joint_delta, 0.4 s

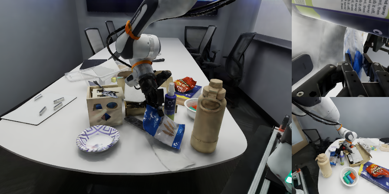R joints 19 39 -19 -102 26 91 -93, 438 89 87, -70 26 -67, -67 8 74, 25. Camera 78 566 448, 61 -67 -43, -73 -68 2

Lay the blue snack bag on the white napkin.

R493516508510508510474501
